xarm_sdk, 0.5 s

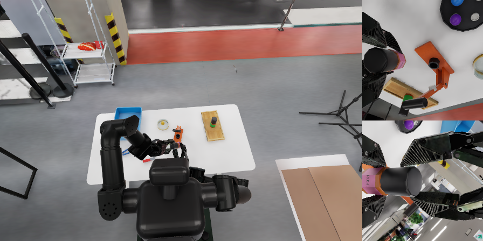R 446 -51 100, 98 16 -10, 18 -71 68, 44. L 419 -17 141, 40 -58 -71, 56 -46 69, 44. Camera -188 -29 1405, 54 -4 -84, -6 -100 1
right.set_servo_cartesian([446.3, -50.8, 100.5, 98.5, -46.6, 92.8])
right.set_gripper_position(397)
left.set_servo_cartesian([419.5, -17.0, 141.5, 135.6, 7.9, 42.8])
left.set_gripper_position(396)

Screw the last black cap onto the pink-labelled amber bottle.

right.set_servo_cartesian([446.8, -53.0, 100.9, 98.5, -46.6, 92.5])
right.set_gripper_position(0)
left.set_servo_cartesian([409.6, -5.0, 159.2, 135.6, 8.5, 43.0])
left.set_gripper_position(579)
